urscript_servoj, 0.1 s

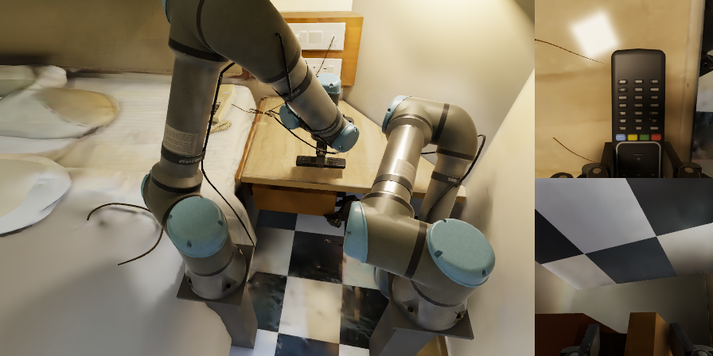R joints 74 1 128 -244 -45 110, 426 -39 -174, 47 59 -66, -85 49 -17, 60. L joints 48 -63 119 -146 -89 48, 470 11 51, 0 0 -100, -100 0 0, 42. Camera -338 3 851, 65 17 -74, 16 -98 -8
servoj([1.2856, 0.0114, 2.2341, -4.2541, -0.7814, 1.9190]) # right
rq_move(80) # right
servoj([0.8355, -1.0982, 2.0843, -2.5502, -1.5473, 0.8323]) # left
rq_move(134) # left

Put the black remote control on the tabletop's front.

servoj([0.8352, -1.0908, 2.0856, -2.5593, -1.5476, 0.8313]) # left
rq_move(249) # left
